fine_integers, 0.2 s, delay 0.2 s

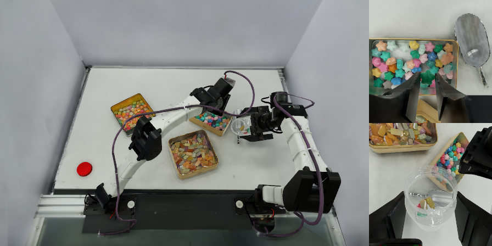R 274 -233 173, 35 31 -88, 90 14 40, 73. L 394 -152 117, 53 -37 -76, -51 -86 6, 21. Camera -175 10 943, 52 -1 -86, 0 -100 1
27384,-23278,17335,18746,23127,7272,7260,39375,-15167,11672,26507,-6931,9530,2062

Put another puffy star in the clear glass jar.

27402,-23289,17310,18772,23097,7283,3172,34443,-13883,17177,25633,-8075,10479,1860
